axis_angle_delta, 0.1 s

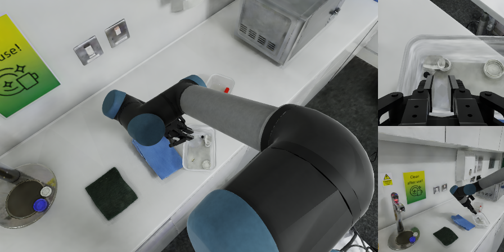R 514 -9 92, -38 -56 -74, -80 60 -4, 15. Camera 229 211 832, 37 -29 -88, -63 -78 -1

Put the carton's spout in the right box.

position: -0.3 -0.6 -0.1; rotation: -0.45 -0.28 -0.85 0.3
